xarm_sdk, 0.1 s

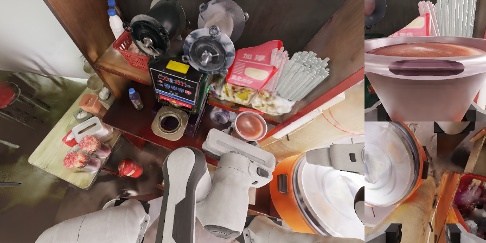R 277 -391 511, 17 -14 -98, 1 99 -14, 45. L 321 -95 536, 89 -32 -32, -34 -94 -1, 66. Camera 138 82 991, 42 4 -91, 11 -99 0
right.set_servo_cartesian([276.6, -390.9, 511.1, -172.1, 10.0, -179.2])
right.set_gripper_position(487)
left.set_servo_cartesian([321.4, -95.0, 535.7, -178.6, -71.2, -21.1])
left.set_gripper_position(714)

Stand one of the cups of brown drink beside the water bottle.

right.set_servo_cartesian([276.6, -390.9, 511.1, -172.1, 9.9, -179.1])
right.set_gripper_position(497)
left.set_servo_cartesian([324.5, -53.1, 587.0, -178.2, -70.1, -26.4])
left.set_gripper_position(693)
